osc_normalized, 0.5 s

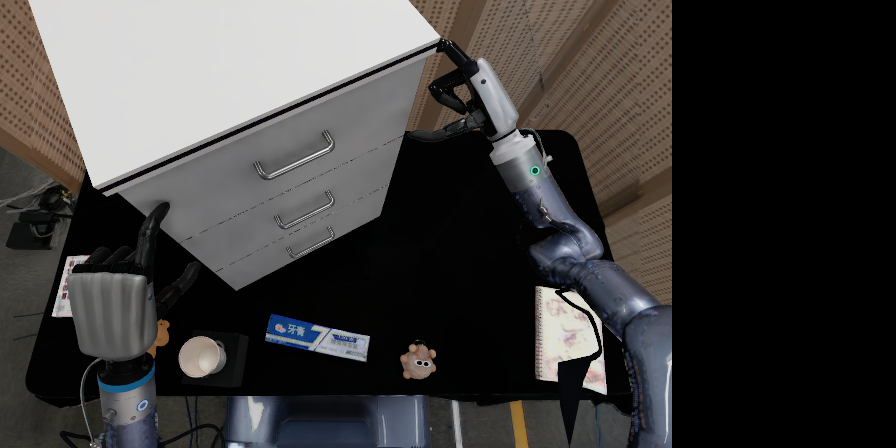R 565 -144 490, -15 98 10, 85 8 52, 95, tips -12 80 135, -17 159 142, -21 85 84, -35 80 71, -51 87 61. L 369 162 455, 85 -34 -40, 45 8 89, 91, tips -18 82 134, -12 158 137, 6 84 83, 22 84 71, 39 90 64. Camera 218 -34 886, 38 -1 -93, 0 -100 1

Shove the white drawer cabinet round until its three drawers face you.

[-0.068, 0.020, -0.004, -0.015, -0.012, 0.054, -0.98, 0.000, 0.000, 0.000, 0.000, 0.000, 0.000, 0.000, 0.000, 0.000, 0.000, 0.000, 0.000, 0.000, 0.000, 0.000, -0.020, 0.059, -0.007, -0.011, -0.005, 0.036, -1.00, 0.000, 0.000, 0.000, 0.000, 0.000, 0.000, 0.000, 0.000, 0.000, 0.000, 0.000, 0.000, 0.000, 0.000, 0.000]
